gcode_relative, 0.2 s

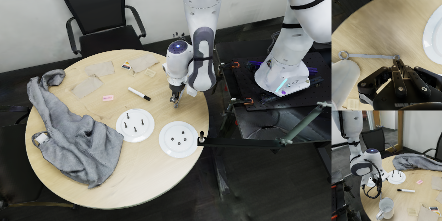R 395 -67 54, -3 -1 -100, 48 88 -2, 11. Camera 546 524 925, -9 -53 -85, -99 16 0

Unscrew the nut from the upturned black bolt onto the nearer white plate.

G91 G1 X-0.2 Y-0.2 Z-5.9 A-0.1 B-0.2 C-0.3 S0.1
